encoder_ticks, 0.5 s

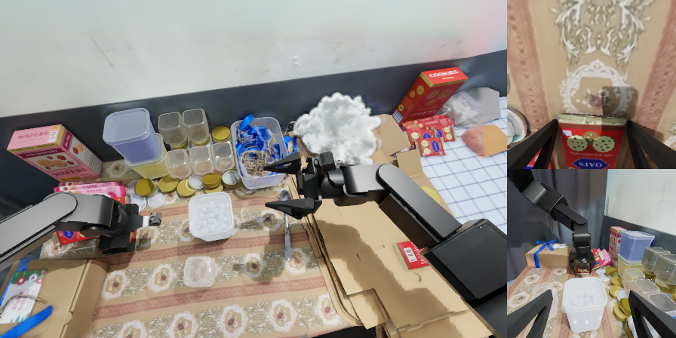R joints -15 27 34 -88 -23 61 -9, 420 -10 216, -1 100 1, 100 1 1, 78. L joints 12 -53 -45 87 18 -47 -49, 374 348 15, 1 1 -100, -99 -16 -1, 70. Torso joints 212. Base. Camera 220 24 629, 50 0 -86, -1 -100 0
1877,2353,2437,1048,1783,2746,1948,78,2179,1443,1533,3043,2249,1513,1488,70,212,0,0,2048

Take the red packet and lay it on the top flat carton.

1877,2353,2437,1048,1783,2746,1948,80,2177,1438,1539,3039,2246,1512,1503,71,212,0,0,2048
